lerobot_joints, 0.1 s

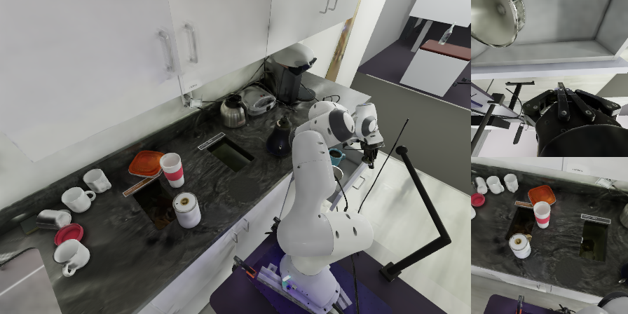R joints -39 64 -53 -85 21 123 94, 31 -686 -26, -49 3 -87, -6 -100 0, 0. Camera -20 357 862, 49 -47 -73, -69 -72 0
{"j1.pos": -39.4, "j2.pos": 64.0, "j3.pos": -53.1, "j4.pos": -85.1, "j5.pos": 20.5, "j6.pos": 122.7, "j7.pos": 94.2, "grip.pos": 0}

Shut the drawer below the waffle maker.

{"j1.pos": -37.9, "j2.pos": 64.3, "j3.pos": -53.6, "j4.pos": -90.3, "j5.pos": 19.1, "j6.pos": 128.5, "j7.pos": 91.1, "grip.pos": 0}
